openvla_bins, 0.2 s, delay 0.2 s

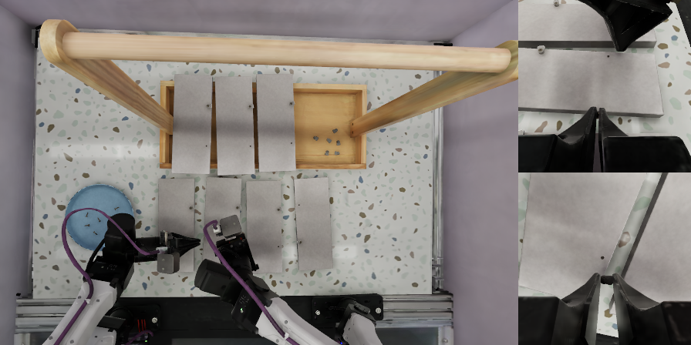R -56 206 849, -17 -38 91, 95 -30 6, 13. L -164 182 838, 95 -1 33, 2 100 -3, 4. Camera 900, 5 -1 -100

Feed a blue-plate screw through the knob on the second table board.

128 128 128 128 128 128 21 128 129 128 127 128 129 0
